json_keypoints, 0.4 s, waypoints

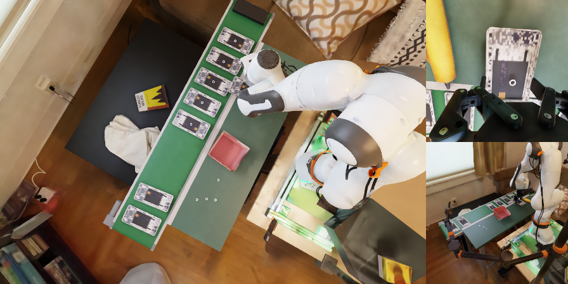R 412 -149 330, 2 0 -100, -15 99 0, 80. Camera 374 217 1407, 5 -8 -100, -85 -52 0
{"arm": {"points": [408.9, -149.8, 450.0, 419.3, -198.5, 330.0, 404.3, -100.0, 330.0]}}

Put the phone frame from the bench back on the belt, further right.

{"arm": {"points": [450.6, -103.4, 454.1, 454.7, -132.6, 334.1, 447.2, -73.7, 334.2]}}
